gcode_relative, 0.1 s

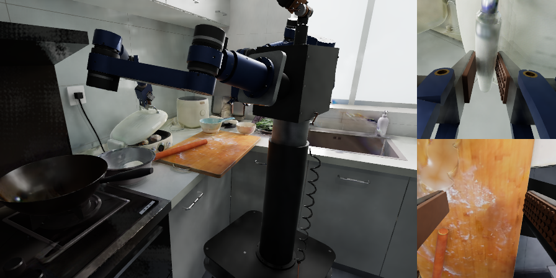R 369 -202 188, 1 0 -100, -97 -24 0, 71. L 695 198 247, 56 -44 -71, -15 78 -60, 20. Camera -453 883 490, 66 -68 -32, -71 -70 0

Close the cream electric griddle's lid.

T1 G91 G1 X0.0 Y0.0 Z0.0 A0.0 B0.0 C0.0 S72.4
T2 G91 G1 X0.5 Y-2.7 Z-4.9 A1.1 B0.5 C0.0 S15.9
